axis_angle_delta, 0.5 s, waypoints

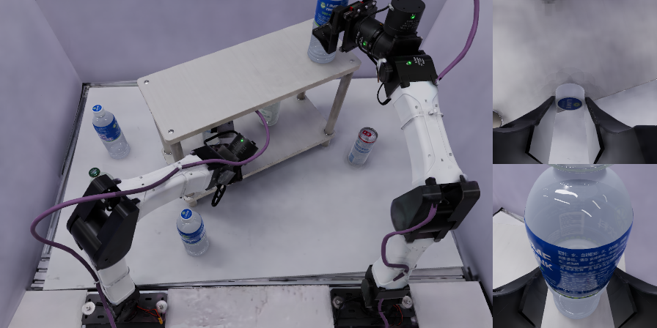R 509 -183 434, 82 56 -9, 56 -83 0, 57. L 330 61 103, 66 8 -75, 12 -99 0, 29. Camera -169 14 942, 53 -1 -85, -2 -100 0

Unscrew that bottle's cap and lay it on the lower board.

right position: -1.2 0.2 0.2; rotation: 0.86 -0.51 0.02 1.1; gripper: 1.6
left position: 0.3 0.4 -0.8; rotation: 0.71 -0.61 -0.35 1.0; gripper: 0.0
